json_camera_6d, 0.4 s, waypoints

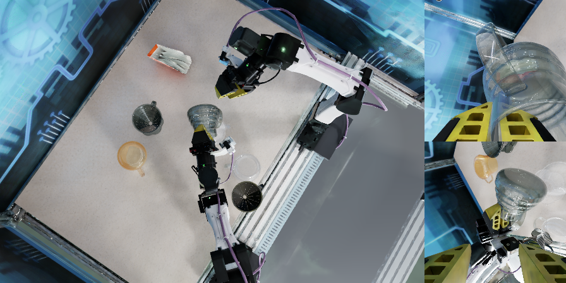R 40 -135 1118, -59 57 57, 65 -8 76, 48. L -35 -42 1204, -13 -96 24, 31 19 93, 6. Camera 1394, 1 -15 -99
{"right": {"position": [0.040, -0.135, 1.118], "rotation": [-0.481, -0.815, 0.323, 0.648, -0.082, 0.757], "gripper": 0.048}, "left": {"position": [-0.035, -0.042, 1.204], "rotation": [0.940, -0.200, -0.276, 0.313, 0.188, 0.931], "gripper": 0.006}}

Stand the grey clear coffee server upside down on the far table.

{"right": {"position": [0.048, -0.130, 1.132], "rotation": [-0.447, -0.794, 0.412, 0.722, -0.048, 0.690], "gripper": 0.048}, "left": {"position": [-0.031, -0.052, 1.168], "rotation": [0.954, -0.142, -0.262, 0.274, 0.071, 0.959], "gripper": 0.000}}
